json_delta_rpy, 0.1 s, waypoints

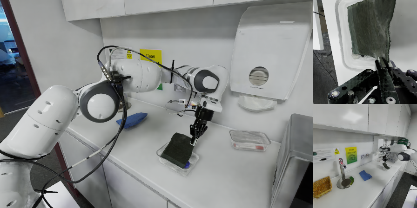R 597 -236 99, -42 7 -90, 90 -5 -42, 5. Camera 48 -543 578, 65 63 -42, 68 -73 -4

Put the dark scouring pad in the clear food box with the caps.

{"arm": {"position": {"x": -0.7, "y": -4.3, "z": -9.0}, "rotation": {"roll": -2.0, "pitch": -0.5, "yaw": 0.3}, "grip": 0.00}}
